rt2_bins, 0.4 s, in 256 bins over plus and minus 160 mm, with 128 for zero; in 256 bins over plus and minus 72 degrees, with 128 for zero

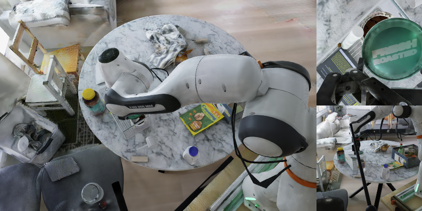R 604 229 156, -8 -1 -100, -61 79 5, 82. Camera 220 382 971, 35 -29 -89, -64 -76 0

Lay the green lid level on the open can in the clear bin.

0 128 128 128 128 128 128 132
